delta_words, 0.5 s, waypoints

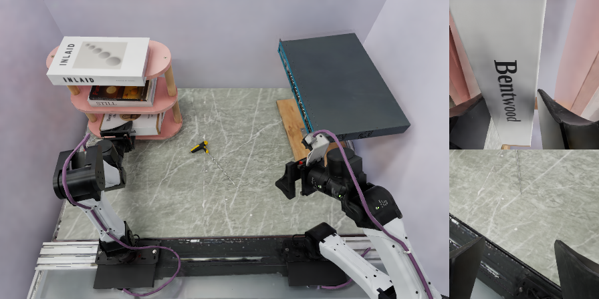R 196 693 333, -52 57 64, 84 22 50, 78. L -347 848 608, -10 17 98, -1 -98 17, 49. Camera 966, 1 85 52, 100 -2 0

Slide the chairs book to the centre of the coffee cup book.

R right 0 tipaway 0 open 1 L left 1 down 18 near 5 tipaway 1 open 31
